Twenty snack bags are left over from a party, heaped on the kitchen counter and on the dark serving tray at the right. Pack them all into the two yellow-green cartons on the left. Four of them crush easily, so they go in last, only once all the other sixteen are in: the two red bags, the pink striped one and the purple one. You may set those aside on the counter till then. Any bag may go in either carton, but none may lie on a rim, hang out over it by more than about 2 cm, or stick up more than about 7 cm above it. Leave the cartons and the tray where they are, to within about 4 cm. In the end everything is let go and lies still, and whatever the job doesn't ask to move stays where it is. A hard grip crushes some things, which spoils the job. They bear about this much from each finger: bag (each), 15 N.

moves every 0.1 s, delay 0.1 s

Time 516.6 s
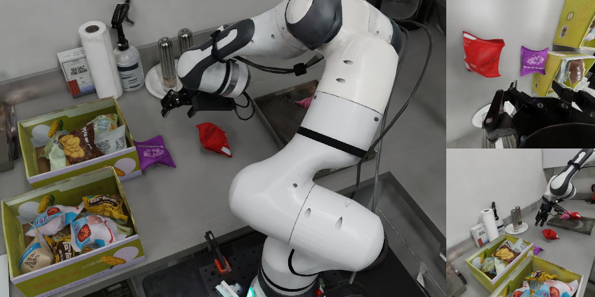C550 R468740482452588501419456461088e552611411

R585527494501522483500
R560527494500515490500
R539528493499509495500
R517518492498505498500
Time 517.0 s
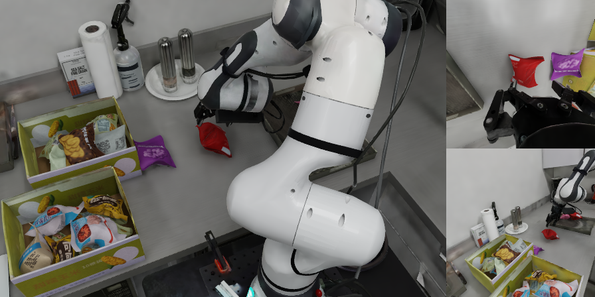C550 R494750483468594511407471477088e548606409

R503510493498504499500
R496504494
R494501495
R494500495
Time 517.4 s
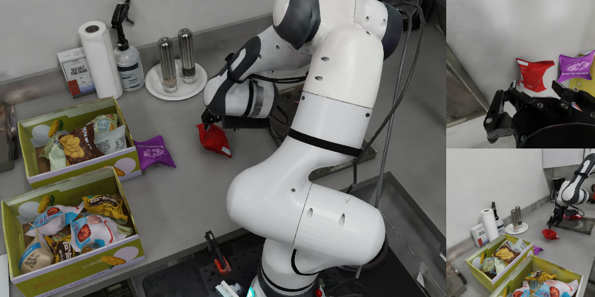C550 R497753482470595511406473479088e548607410

R496499495
R497499496
R499499497
R501499497
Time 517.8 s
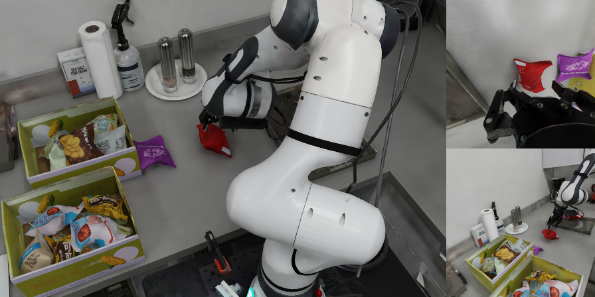C550 R496754482470595510406472481088e548607410

R501499497
R502499498
R501498498
R501498499
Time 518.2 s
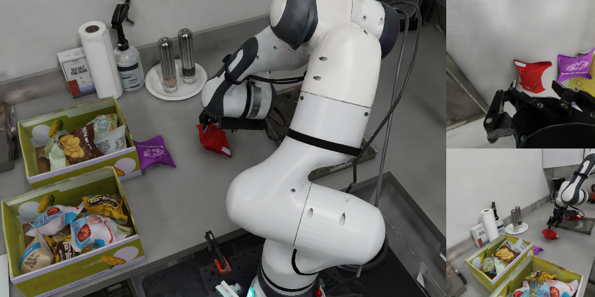C550 R496754481470595510406472482088e547607410

R501498499
R501498499
R501498499
hold
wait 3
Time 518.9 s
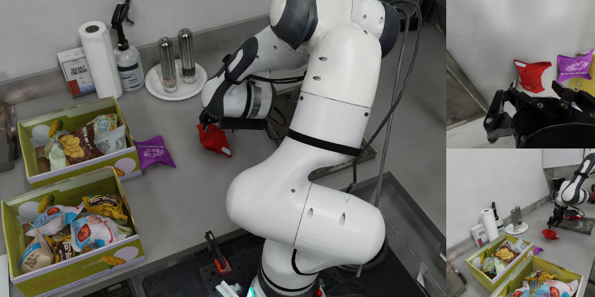C550 R496753481470595510406473482088e547607410

hold
R499503501
R498506501
R497509501
R496511502
R494513503
R493515504
R492517505
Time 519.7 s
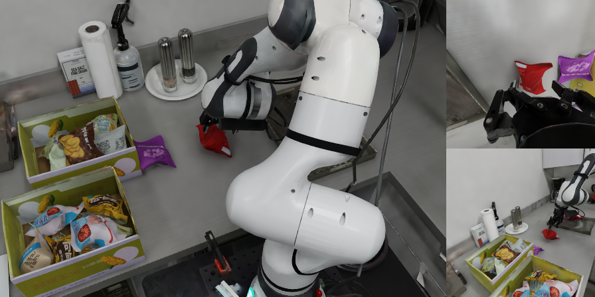C550 R496754480471595510405473482088e546607410

R492518506
R492519507500499501500
R493517508
R492517509
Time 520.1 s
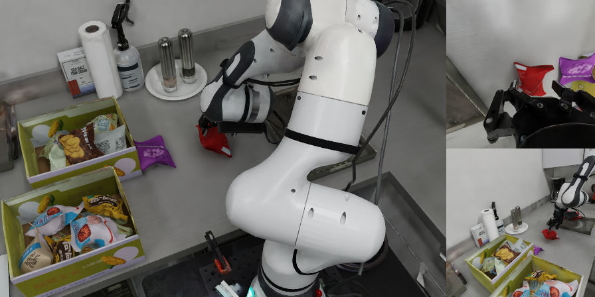C550 R495757480472595510405474481088e546608411

R492517509
R492518509
R492519508
R492519508
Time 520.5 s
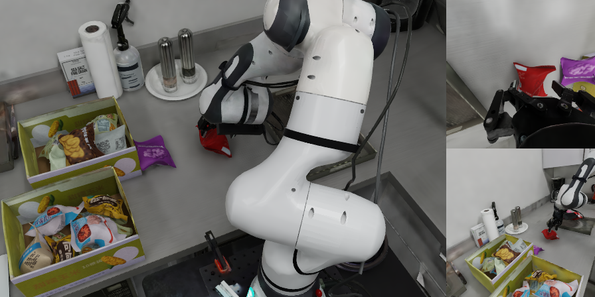C550 R495759480472595509405474481088e545610413

R492519508
R492519508
R492520509
R492520508
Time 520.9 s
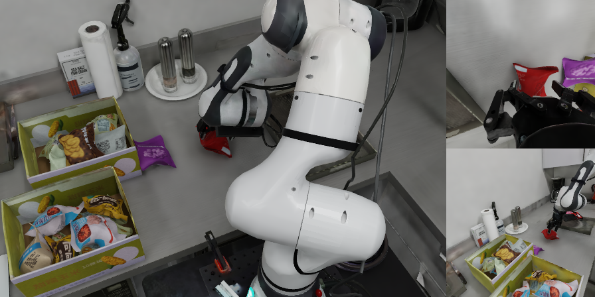C550 R494762480471595509405474481088e544612414

R492520508
R492520508
R492520508
R492520508
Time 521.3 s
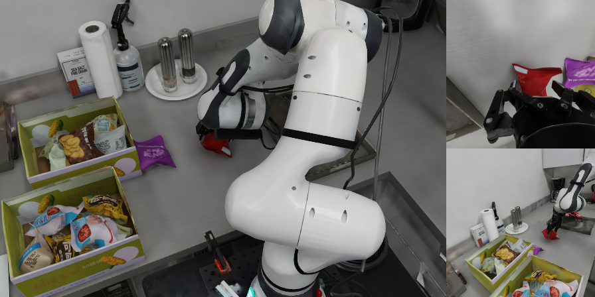C550 R493765481471595509406474481088e543615416

R492520508
R492520507
R492520507
R493517507
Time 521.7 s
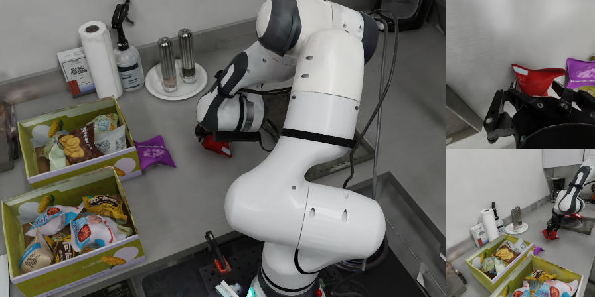C550 R492767481471595509406474481088e543617417

R494514507
R495512506
R496511506
R496510505
